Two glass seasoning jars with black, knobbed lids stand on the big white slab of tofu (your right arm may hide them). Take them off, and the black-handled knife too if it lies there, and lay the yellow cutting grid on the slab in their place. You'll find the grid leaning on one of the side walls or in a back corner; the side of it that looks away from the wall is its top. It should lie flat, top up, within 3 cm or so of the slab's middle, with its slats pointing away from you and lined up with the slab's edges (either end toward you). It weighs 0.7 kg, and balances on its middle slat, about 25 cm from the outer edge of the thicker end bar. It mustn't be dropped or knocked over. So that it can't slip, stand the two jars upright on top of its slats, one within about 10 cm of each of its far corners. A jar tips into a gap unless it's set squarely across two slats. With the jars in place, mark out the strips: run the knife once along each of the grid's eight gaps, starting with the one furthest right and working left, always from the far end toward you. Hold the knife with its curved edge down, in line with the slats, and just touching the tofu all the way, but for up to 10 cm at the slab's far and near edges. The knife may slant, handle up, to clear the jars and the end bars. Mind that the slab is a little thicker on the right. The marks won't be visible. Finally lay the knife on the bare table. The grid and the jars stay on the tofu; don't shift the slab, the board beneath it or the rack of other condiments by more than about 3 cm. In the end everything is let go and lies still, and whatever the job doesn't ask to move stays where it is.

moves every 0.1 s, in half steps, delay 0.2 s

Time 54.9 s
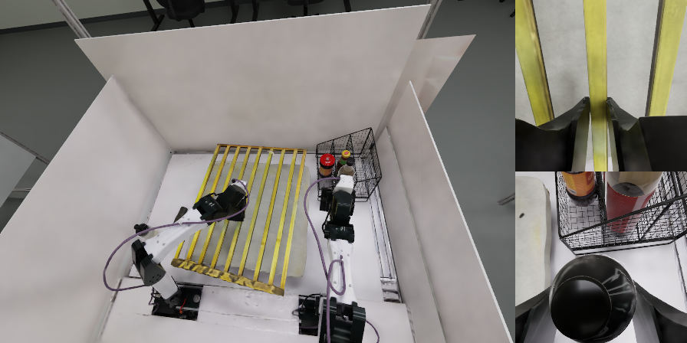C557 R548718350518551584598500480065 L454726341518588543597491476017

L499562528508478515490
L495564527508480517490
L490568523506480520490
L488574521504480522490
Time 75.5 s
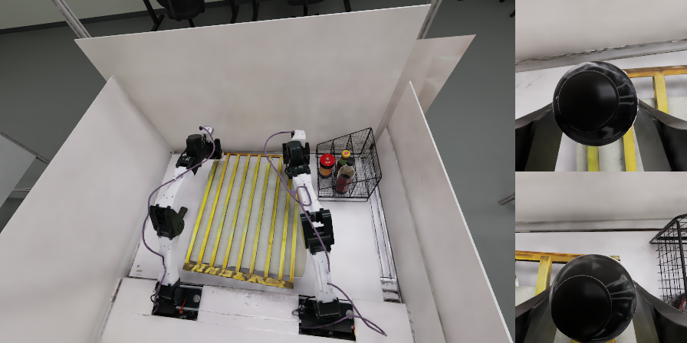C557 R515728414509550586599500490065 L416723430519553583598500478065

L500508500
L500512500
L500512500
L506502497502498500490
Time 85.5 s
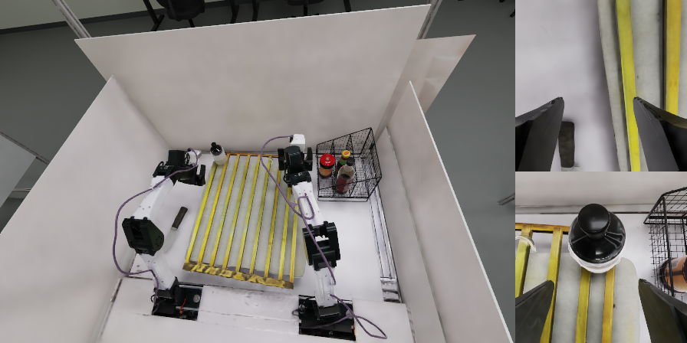C557 R513719400509551585600499490088 L393733388513588546596501472071

L440482419469510509494
L440492419467510511494
L436496418465508511495
L434500422465508513500
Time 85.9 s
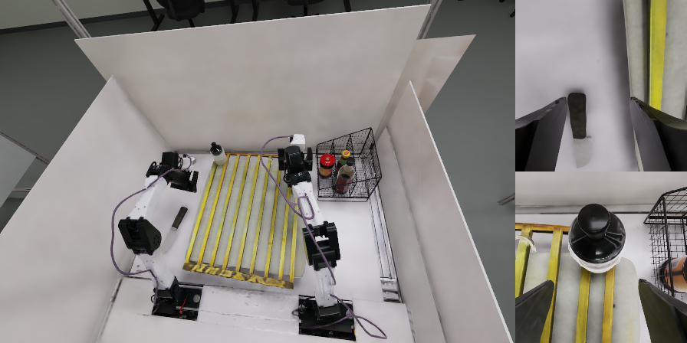C557 R513719400509551585600499490088 L384735379509594532595501470061

L435504428465506513500
L448502441471506513500
L457504446473506509500
L465500451475506507500
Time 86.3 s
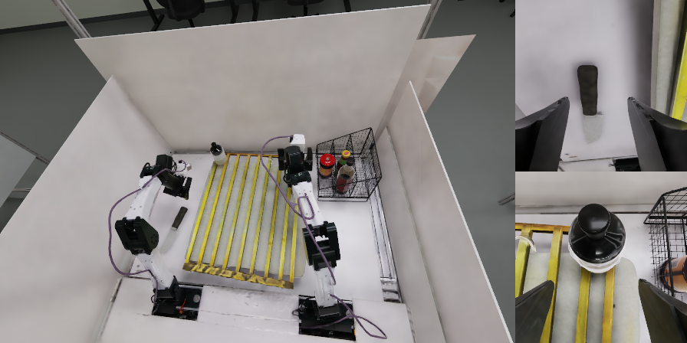C557 R513719400509551585600499490088 L375737371505598519595502469061

L467496453476504504500
L472494457478504504500
L476492460482504502500
L478488464484504502500
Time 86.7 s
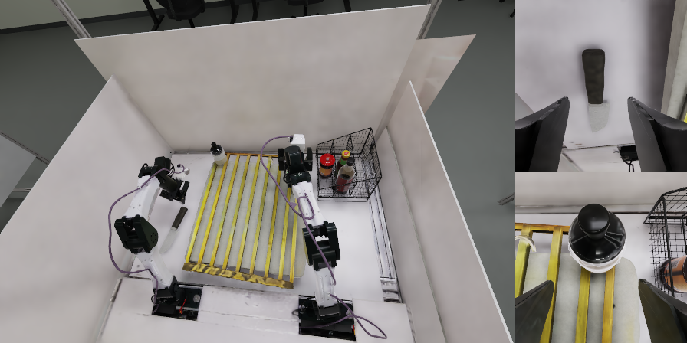C557 R513719400509551585600499490088 L371739367503599511595501468061

L480490464484504502500
L478490464484504502500
L480492464484504502500
L485492467484502502500
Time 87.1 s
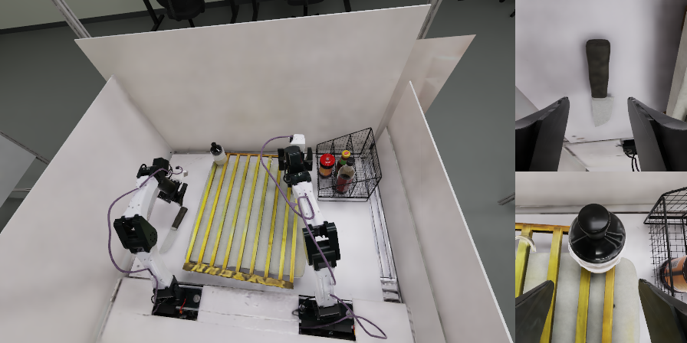C557 R513719400509551585600499490088 L369739365502600509595501467061

L489492469486502501500
L493492471486502501500
L495490474488502499500
L495490474488502499500
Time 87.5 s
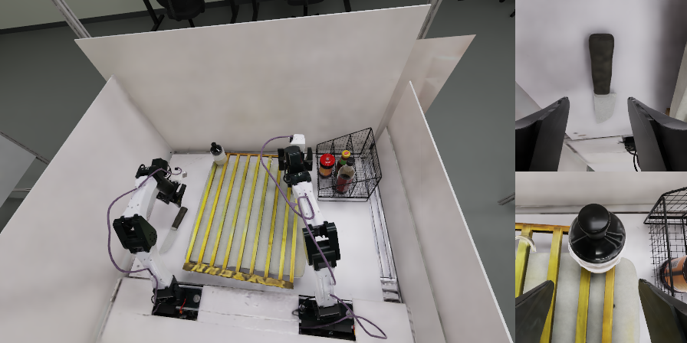C557 R513719400509551585600499490088 L368739364501600507595501467061

L495490474488502499500
L496488478490502501500
L496488484494502501500
L497490492
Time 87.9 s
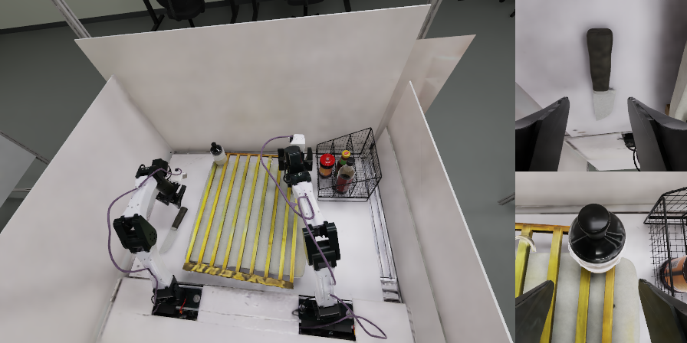C557 R513719400509551585600499490088 L367739362502600503594499467061

L500494496
L500496500
hold
hold
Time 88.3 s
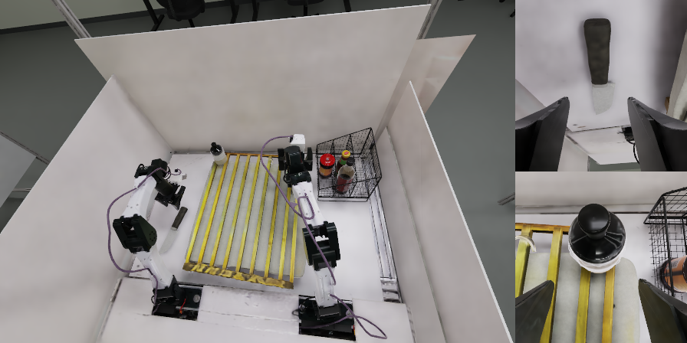C557 R513719400509551585600499490088 L367738361502600501594499466061

hold
L495526515506500501500
L491554527512500503500
L487574535514500503500
L490588519508500501500
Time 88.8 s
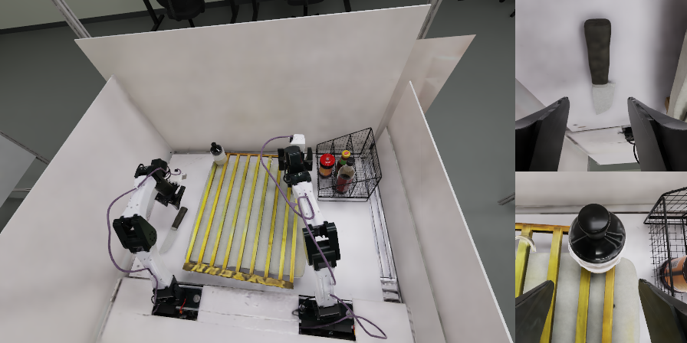C557 R513719400509551585600499490088 L367739362502600503594500466061

L493582511504498502500
L496580500
L500570496498500500500
L501562494
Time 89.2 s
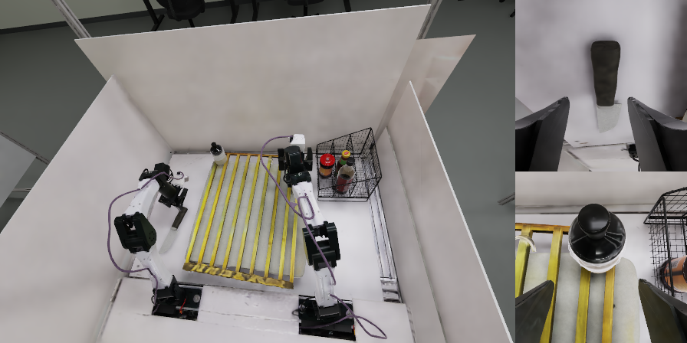C557 R513719400509551585600499490088 L366750363501600505594501466061

L502552496498500498500
L501548492
L501544492
L501542490496498498500
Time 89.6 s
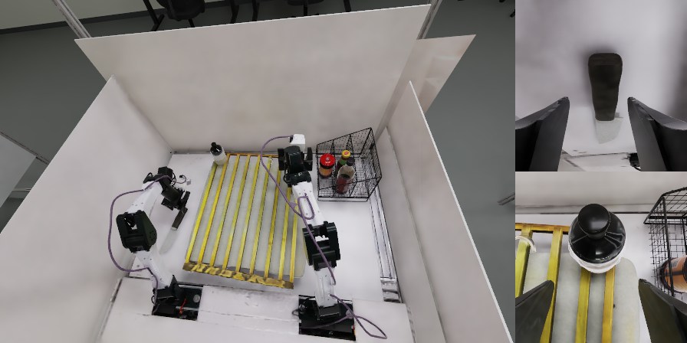C557 R513719400509551585600499490088 L366756363501600505594501466061

L503540490
L503542490
L503542488
L503536488
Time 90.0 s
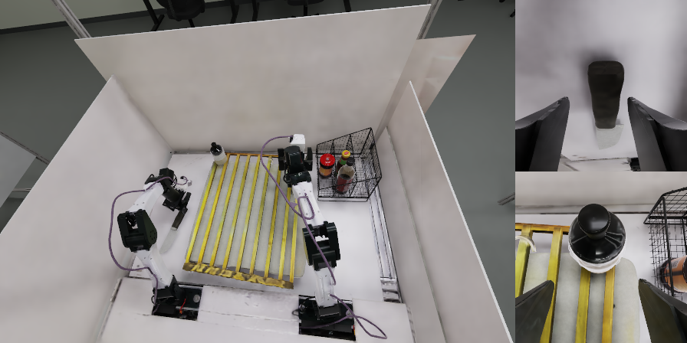C557 R513719400509551585600499490088 L366759363501600505594501466061

L503530488
L503524490
L503522488
L503520488
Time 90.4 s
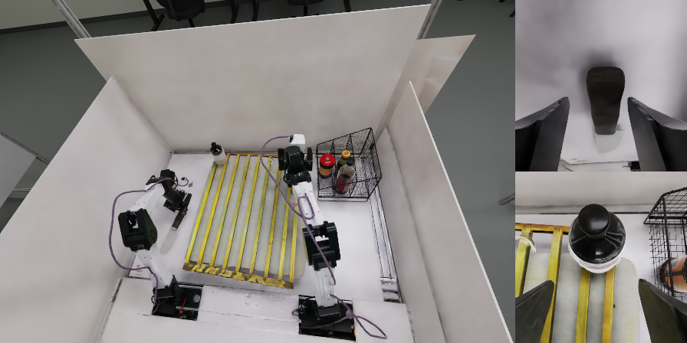C557 R513719400509551585600499490088 L366760363501600505594501466061

L503520488
L503516490
L501512494
L502506498
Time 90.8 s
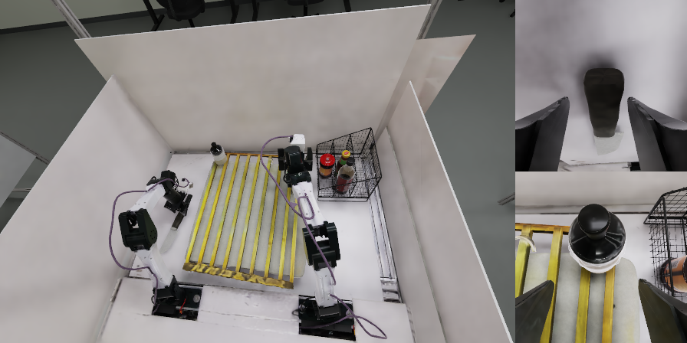C557 R513719400509551585600499490088 L366762361501600503594500466061

hold
hold
hold
R487500485493496515500 L502500500498500498460
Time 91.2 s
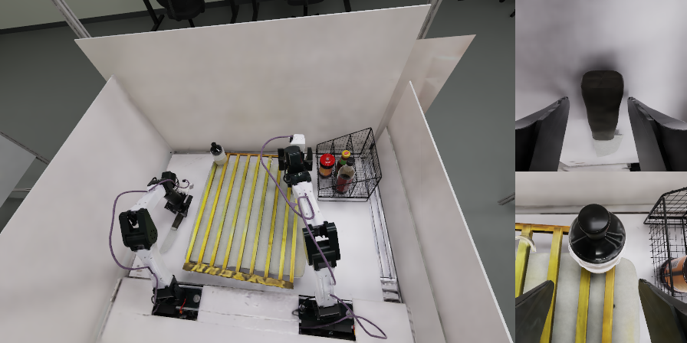C557 R513719400509551585600499490088 L366763361501600503594500467061

R473502470487492527500 L502500500498500498460
R465496453480494542500 L502500500498500498460
R466490441475498551500 L500496500500500500468
R474486436471504555494 L500496500500500500468
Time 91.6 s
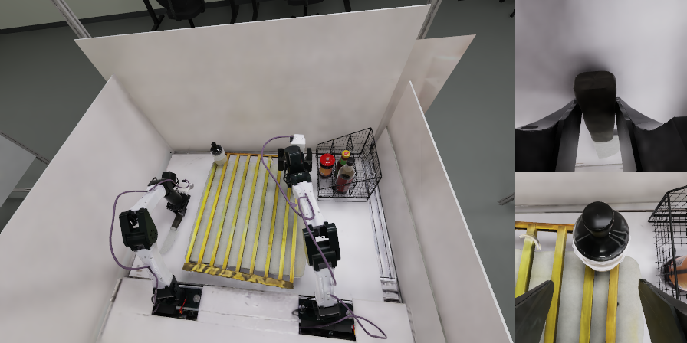C557 R511718398503553585599506492088 L366763361501600503594500467034

R478484436469506557494 L500496500500500500467
R472488436469506557492 L499472488494502501490
R466488435469504557500 L498448476490502501490
R459494432467502557494 L496420480494502503490
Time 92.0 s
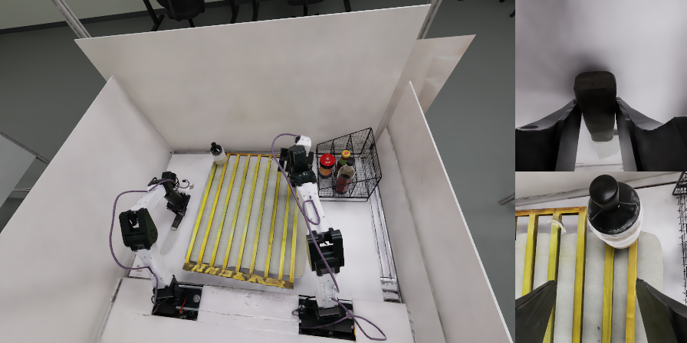C557 R509714391492561579595529488082 L366763361501600503594500467034

R459502428463502558500 L493400489500502504490
R459506428462502560495 L496406504512508503490
R461510427462502560500 L498414516520512502490
R459512428460502560494 L511422529534520499490
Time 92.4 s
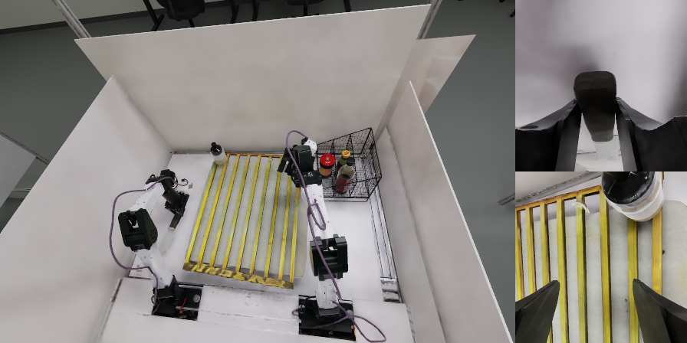C557 R504708384478564574585550482076 L366757359502600498594498467034

R457512428460502560500 L522428544544528496490
R455504434464500560494 L544420540548536493490
R456498440468500561500 L559416530549540491490
R457486452474498561500 L574410519548546493490
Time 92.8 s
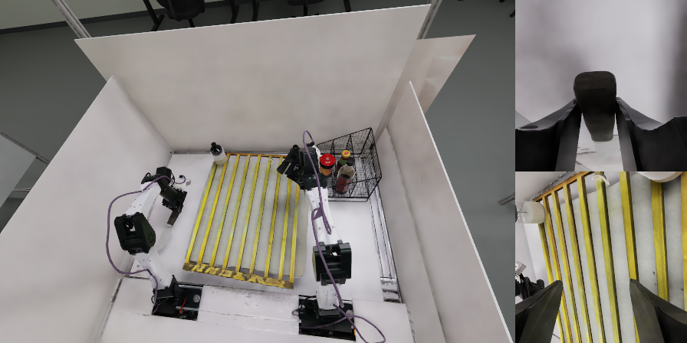C557 R500706376463564568569567474069 L367750363504599510592500460034

R456474464484498562500 L578406517550548497490
R458482462480498560500 L576406517550546499490
R459494454473498557500 L576408519552546499490
R461508452465496554500 L576412521552544499490
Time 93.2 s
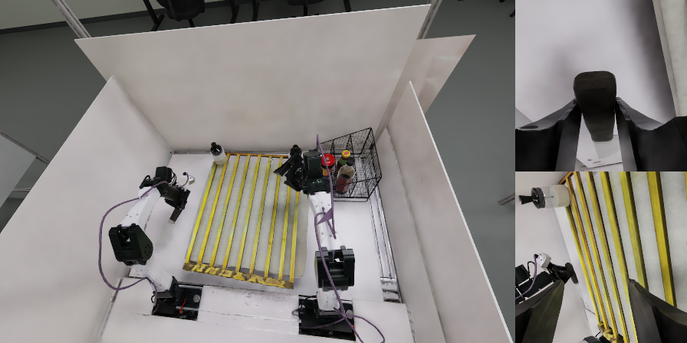C557 R495702371448557564550581468067 L378740363510596525582506443034

R463518451461496552500 L576414521552544499490
R468524463464496546500 L578414520552544499490
R473528470468496539500 L580410520554544497490
R482518482477496528500 L582410520556544497490
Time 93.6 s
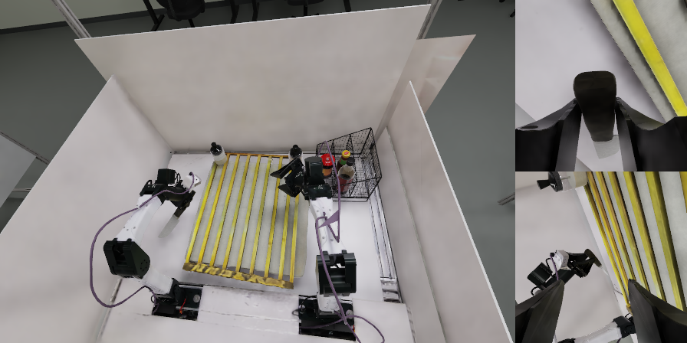C557 R491702365437552557531585457067 L388731363518590539570516430034

R488514485484496520500 L582408520556544497490
R493514489487496513500 L584406520558544496490
R495518488487496511500 L585404522558544494490
R497522488487496509500 L586402520560544494490
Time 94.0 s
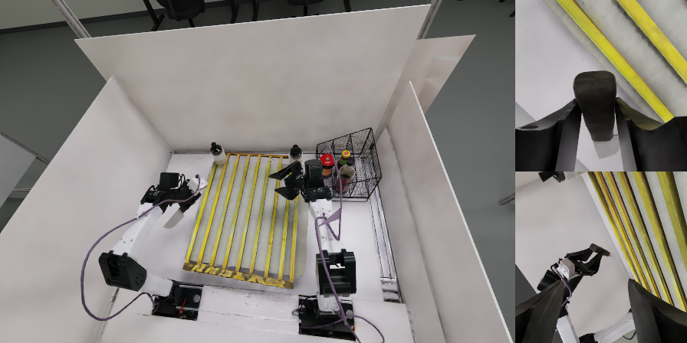C557 R489701365432549555524585453067 L400723363527582550556528422034

R497524486487496507500 L586400520560542492490
R497522488488496505500 L590398517562542492490
R497516492492498503500 L590396515563542490490
R498512496494498503500 L592394513565544488490
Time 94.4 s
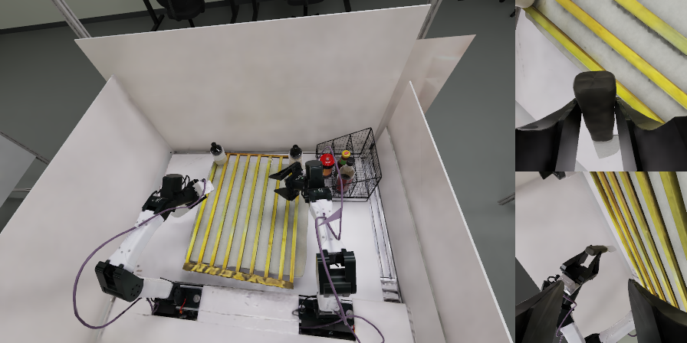C557 R489702363430548553522584451067 L411716364539573557541541419034

R500512498 L592392511565544486490
R500510500 L594390511567542483490
R500508502 L597388509567542481490
R500510502 L601392504566544477490
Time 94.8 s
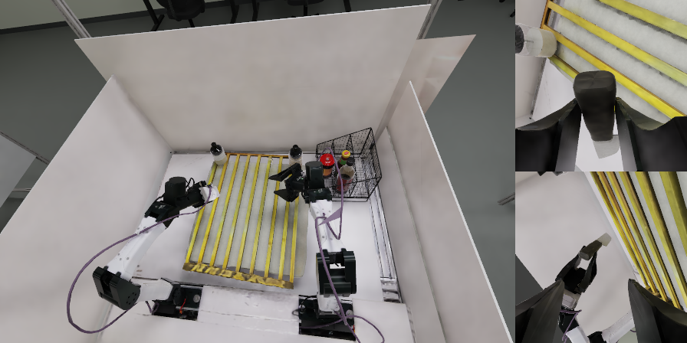C557 R489702363429548552521584450067 L423709364553560560528555421034

R500508502 L605392502566544473490
R500508502 L605408502561544470490
R500508502 L607420502557542468490
R500508502 L608430499553542465490
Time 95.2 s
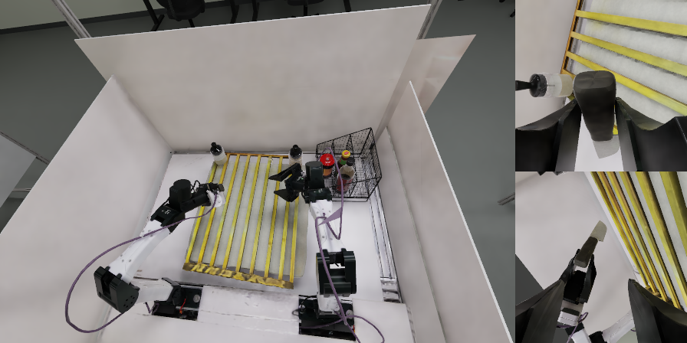C557 R489703363429548552521584450067 L436705363568546558518565427034

R500504500 L608438499551542463490
R500502500 L610442493546542459490
L607434486546542455490
L606424478545544451490
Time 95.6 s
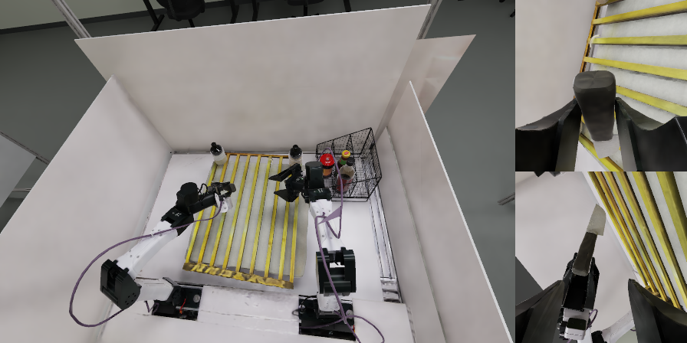C557 R489704363429549551521584449067 L450706363582531549513572432034

L604420474547544451490
L600422472547542451490
L596426473546542453490
L588434471542538458490
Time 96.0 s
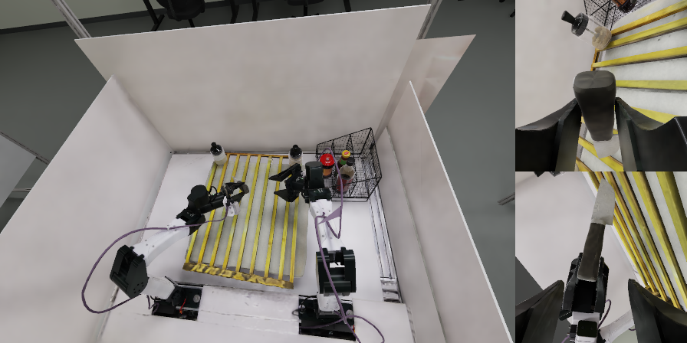C557 R489704363429549551521584449067 L464707362593513535513576436034

L574436473539532462490
L562428476537526464490
L552420479535522466490
L548420477533520469490
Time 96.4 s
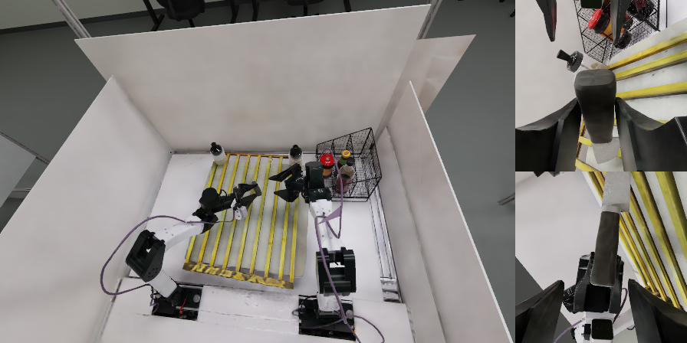C557 R489704363429549551521583449067 L475711361597501522513578439034

L542424476529520471490
L534428477528516475490
L526430481524514476490
L525428484526510477490
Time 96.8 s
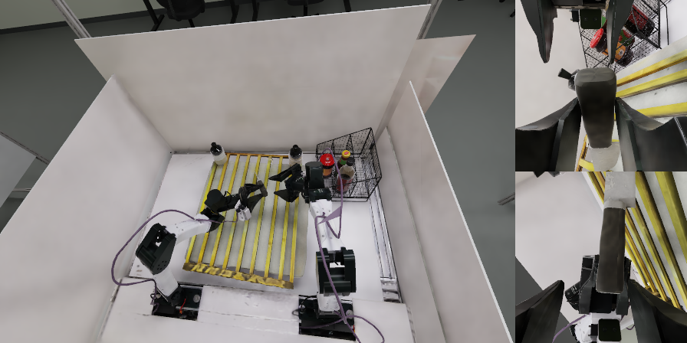C557 R489704363429549551521583449067 L481712359599494514513579441033

L523426486526510475490
L523426486526508477490
L519426486526506477490
L513424487524504480490
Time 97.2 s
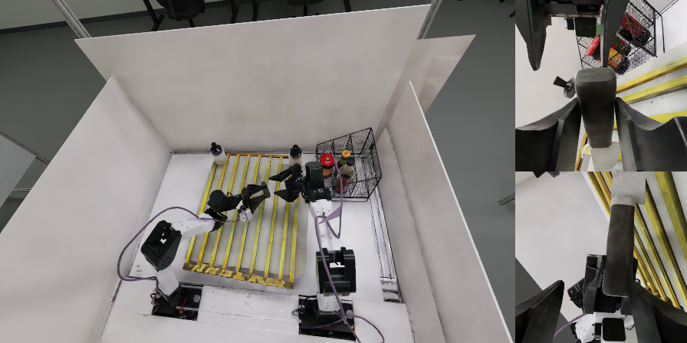C557 R489704363429549551521583449067 L483713359599491511513579441033

L511426487524504482490
L511426485522504482490
L511426487522504482490
L511428487523504484490
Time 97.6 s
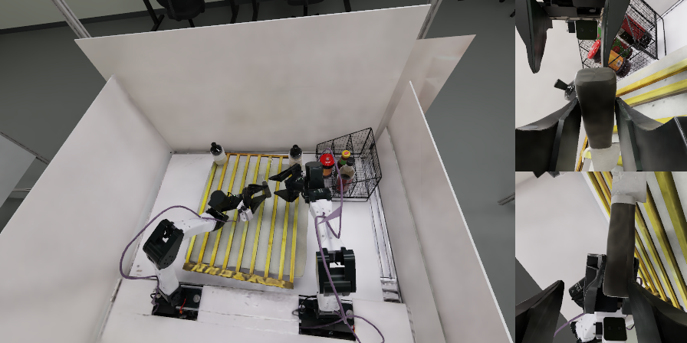C557 R489704363429549551521583449067 L484712359599490510514580441033

L507434489521502484490
L501450492517500488490
L496466496511498491490
L494476501508498495490
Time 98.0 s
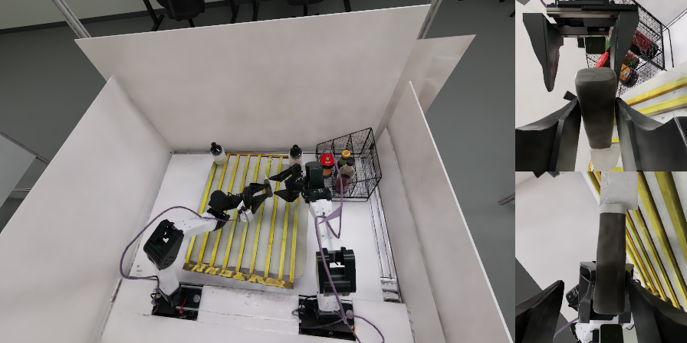C557 R489704363429549551521583449067 L486706357599485506516583446033

L494484501504498498490
L496488502
L496490502
L496490502
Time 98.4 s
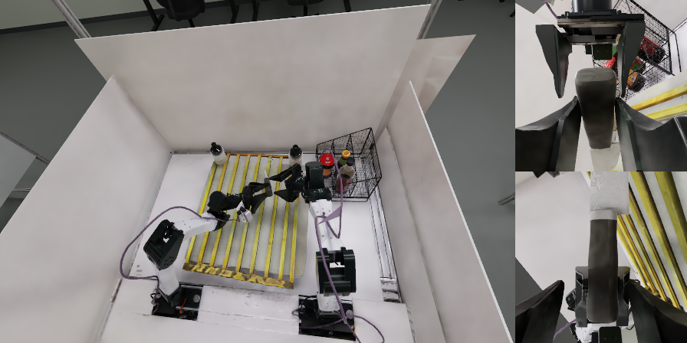C557 R489704363429549551521583449067 L486704357598483506518584448033

L496490502
L496492502
L496494502
hold
L500506502
L500508502
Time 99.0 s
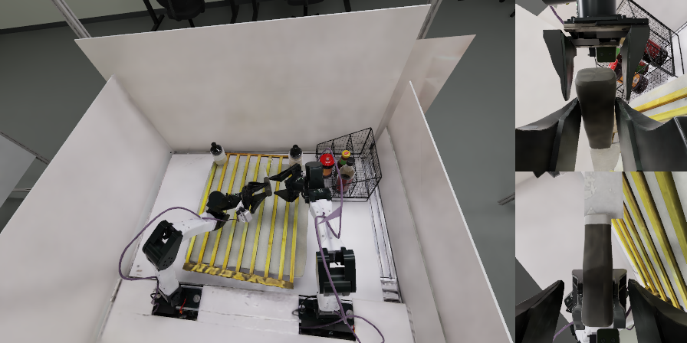C557 R489704363429549551521583449067 L485702357598482506519584449033

L500506502
L498504504
L500504502
hold
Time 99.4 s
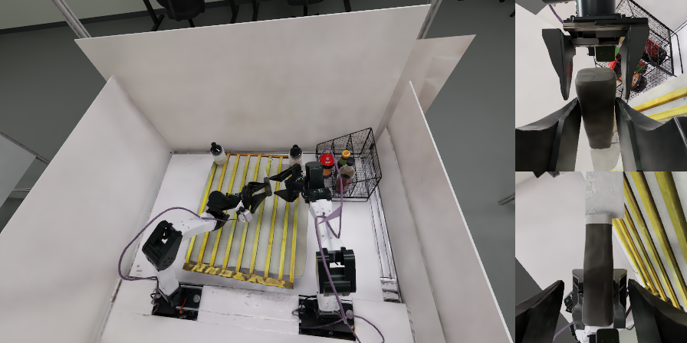C557 R489704363429549551521583449067 L485703357598482506518584448033

hold
R477512512494494503500
R454528525489488507500
R450530527487486507500
R447528531491488507500
R454512527498492504500
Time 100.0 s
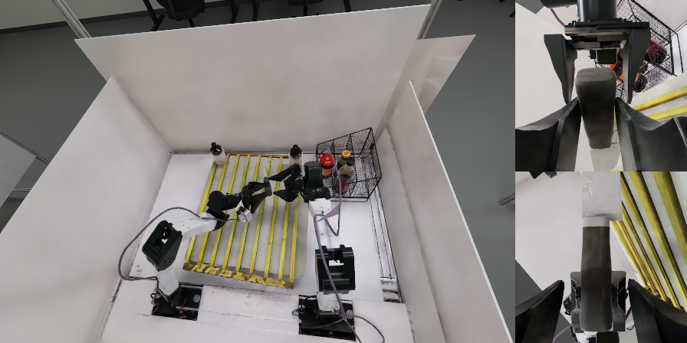C557 R486708365428551547522581446067 L485703357598482506518584448033

R462496524505496506500
R466490523507496505500
R476490522506498503500
R486492519
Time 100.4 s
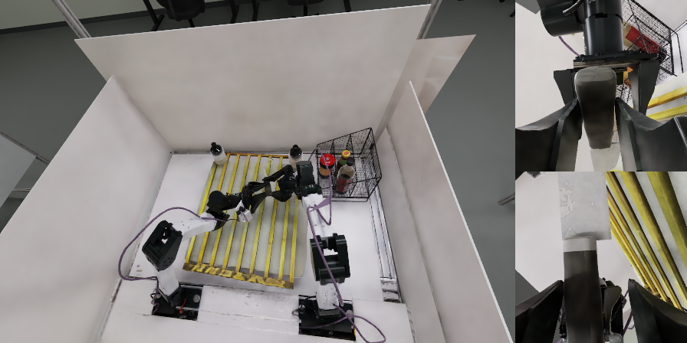C557 R480712366426551543522580444067 L485703357598482506518584448033

R490490519
R492486517
R492486517
R492488517
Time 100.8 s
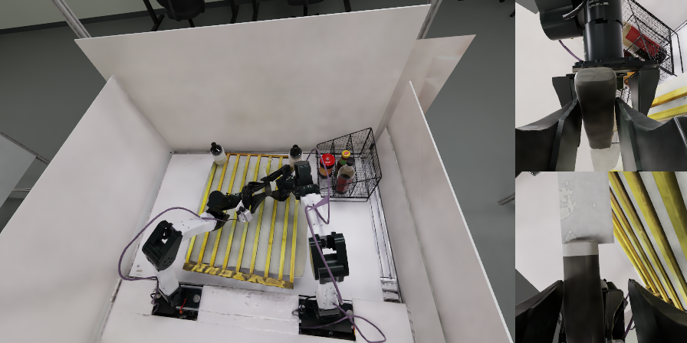C557 R479713367425551543522580444067 L485703357598482506518584448033

R493490513
R497496506
R498500502500500500460
R500500502500500500460
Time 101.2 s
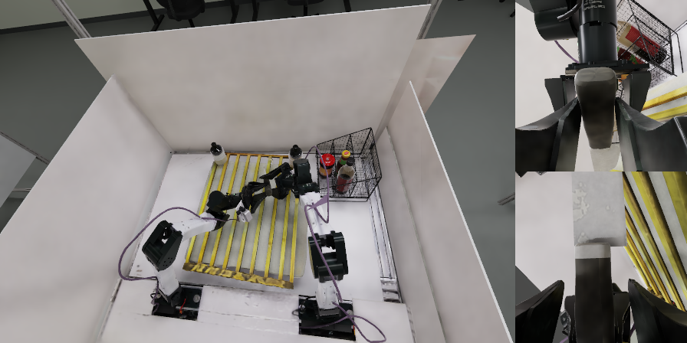C557 R478711369425549544522581446067 L485703357598482506518584448033

R500500502500500500460
R500500500500500500469
R500500500500500500469
R500500500500500500469
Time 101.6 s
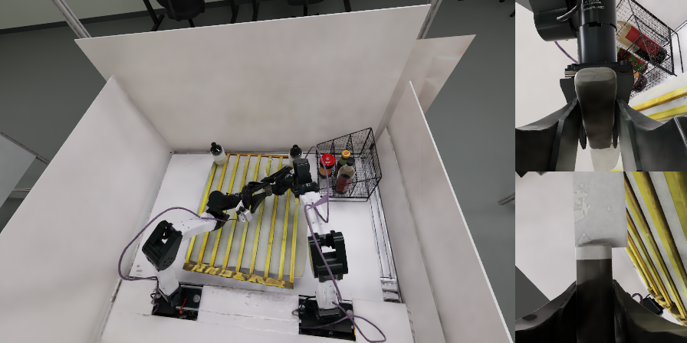C557 R478711369425549544522581446032 L485703357598482507518584448033

L500502500502500500528
L500502500500500500528
L500502500500500500526
L500508500
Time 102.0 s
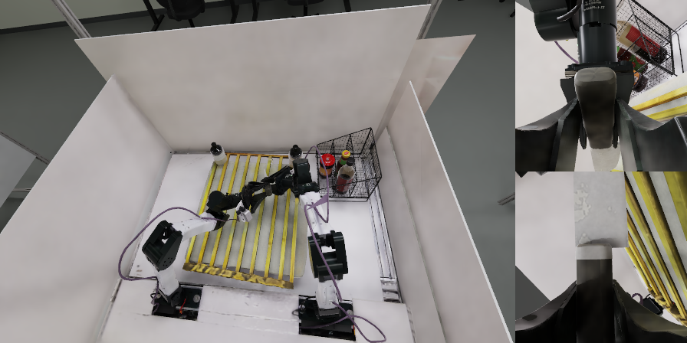C557 R478711369425550544522581445031 L485702357598481506519584450057

R500494498 L502510500
R500494496 L502510500
R500494498 L502510502
R500494498 L476508496496500500500
R500494498 L451506489498502500500
R500494498 L432504481500504498500
R500494498 L415498472504506498500
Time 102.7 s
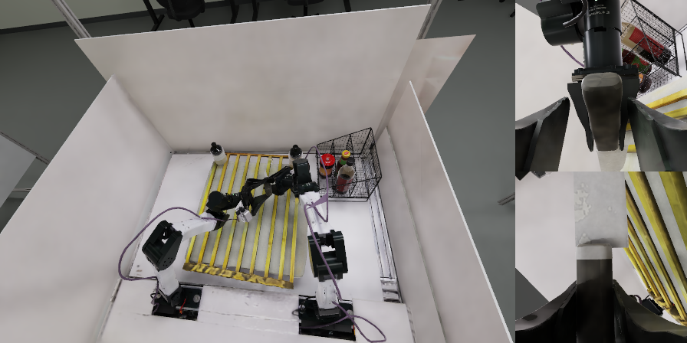C557 R479712369426550544522581445031 L484702357598481507520584450060

R500494498 L411494476504502496500
R500494498 L410502481500498498500
R500494498 L414512488496494500500
R509476491504506504490 L417520498492490501500
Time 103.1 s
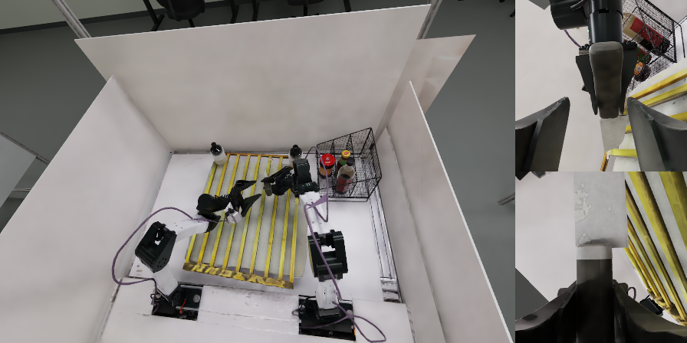C557 R479712369426550544522581445031 L471703357598480509522585451060

R521458484507512505490 L420522502492490503500
R545454486505526510490 L420522506492488503500
R565456488501538510490 L419522510490488503500
R584472494495550511490 L421524514488486503500
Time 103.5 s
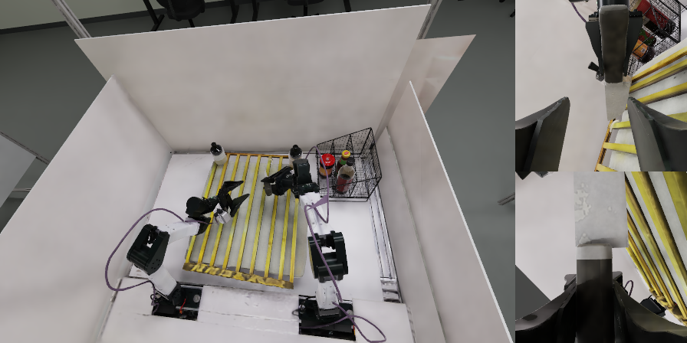C557 R479709368425548546519581445031 L458706360597482518525583451060

R590490499489556511490 L421528516486486503500
R588510493483554510490 L423536516482486506500
R586520492481552510490 L423542518480486506500
R573540505479548510490 L425550517477488506500
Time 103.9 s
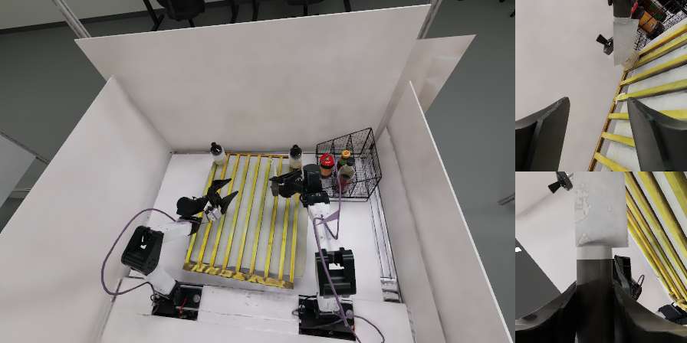C557 R490704365434546560502580440031 L445708366594483529529582451060

R562562518477542510490 L427556517473488507500
R540556520483530508490 L428558519473486507500
R528544517488520503490 L426558521472486505500
R521536514492514501490 L428556521476486504500
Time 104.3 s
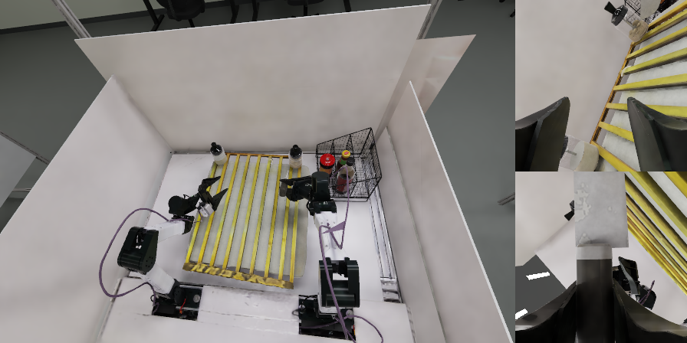C557 R498708365443549566486574434031 L433712372591488539533580449060

R517534510494512499490 L428552525480486504500
R517536508494510499490 L428554529482486504500
R517538508494510497490 L433554533484488504500
R515534505494508499490 L429550537486488503500
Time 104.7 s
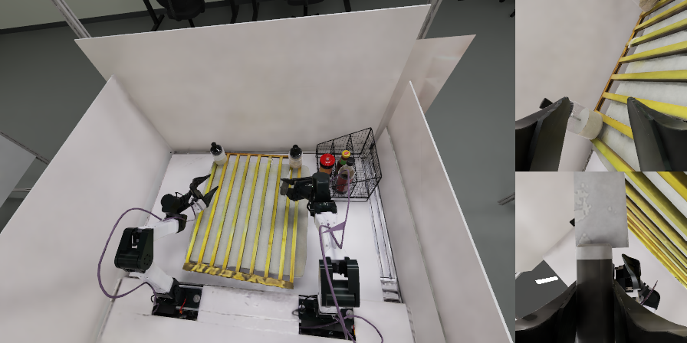C557 R499708366444548568483573434031 L421715378586491549538577449060

R510524503496506498490 L425540539490486503500
R506510501 L427528535494486503500
L425528535498484504500
R498494500 L425532535498484504500
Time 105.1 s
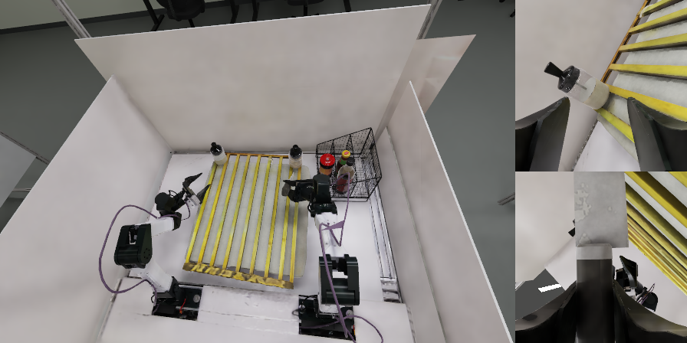C557 R501713367447551568481571432031 L408719384581493558542576450060

R498496498 L425532535500482504500
L423532536502480502500
L425528535504480502500
L427522535508478501500
